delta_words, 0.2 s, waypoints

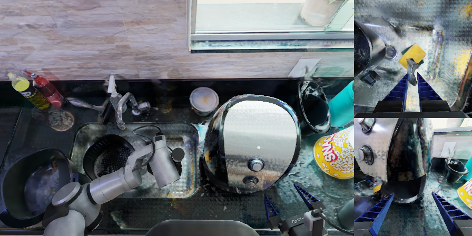R 308 737 109, -28 25 93, 96 -1 29, 103. L -68 891 228, -3 97 25, 99 -1 15, 25. Camera 1027, -2 89 45, 100 3 0

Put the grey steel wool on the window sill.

L left 1 away 1 tipaway 0 close 25
